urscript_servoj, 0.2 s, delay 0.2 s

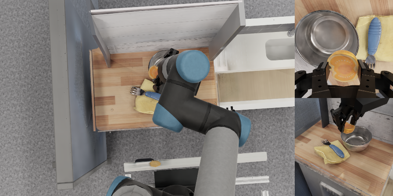R joints -205 -90 136 -137 -75 88, 420 24 94, 11 24 -96, -92 40 -1, 42. Camera 244 72 1216, 9 -1 -100, -7 -100 0
servoj([-3.5779, -1.5658, 2.3809, -2.3887, -1.3035, 1.5442])
rq_move(130)

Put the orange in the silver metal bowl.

servoj([-3.6437, -1.5294, 2.3613, -2.4283, -1.2733, 1.6635])
rq_move(250)
